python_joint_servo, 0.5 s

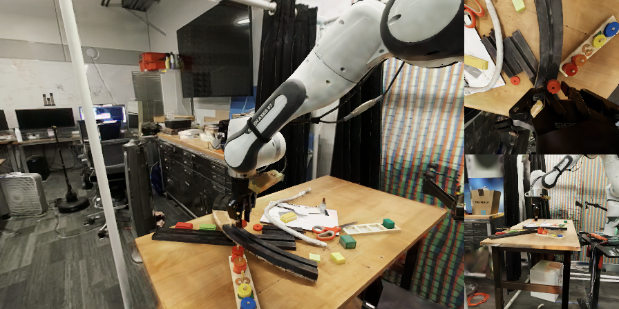R joints -5 19 2 -119 -2 138 -7, 586 -33 109, -1 -2 -100, -11 99 -2, 38. Camera 130 459 508, 69 -68 -24, -70 -71 -2
arm.servo_j([-0.093, 0.325, 0.041, -2.081, -0.043, 2.415, -0.124])
arm.gripper.move(0.038)

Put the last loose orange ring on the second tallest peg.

arm.servo_j([0.068, 0.188, -0.006, -2.281, -0.027, 2.480, 0.645])
arm.gripper.move(0.000)
